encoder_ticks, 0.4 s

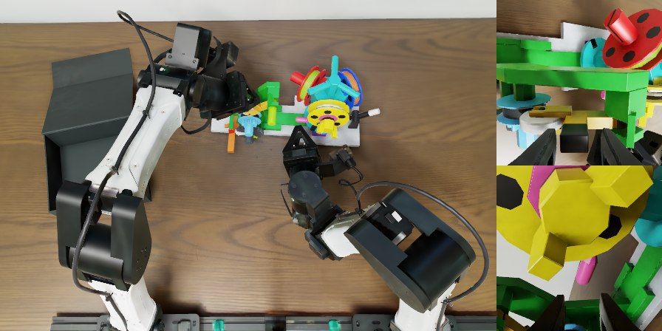R joints 41 113 32 67 38 85, 390 -54 118, 98 2 -18, -17 -26 -95, 22. L joints -14 110 91 -43 34 -23, 430 49 182, 25 -63 -74, -6 -77 63, 28. Camera 42 40 915, 33 2 -94, 0 -100 -2
2517,3329,2413,2808,2485,3013,22,1884,3302,3083,1560,2434,1784,28

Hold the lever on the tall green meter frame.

2517,3329,2413,2808,2485,3013,23,1879,3309,3085,1557,2432,1782,28
